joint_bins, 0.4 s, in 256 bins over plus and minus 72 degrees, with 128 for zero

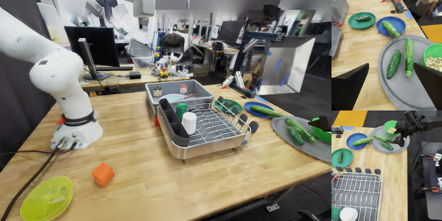R joints -37 83 48 -10 -21 -20, 342 -181 152, 73 -11 -67, -15 -99 0, 85. Camera 113 576 493, 79 -25 -56, -29 -96 2

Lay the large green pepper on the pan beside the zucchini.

done
